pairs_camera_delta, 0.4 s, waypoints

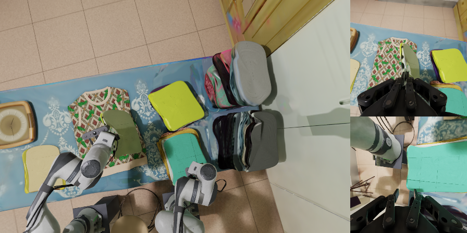R 167 353 1184, 6 33 94, -27 -90 33, 50. L -346 100 1075, -10 -29 95, 94 -34 0, 9. Camera 1437, 0 -10 -100

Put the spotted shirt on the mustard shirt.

R: rotation rx=+0.0 ry=+0.1 rz=+0.0 grip=-1 | L: position x=-137 y=+73 z=-1 rotation rx=-1.2 ry=-0.2 rz=+3.9 grip=-9
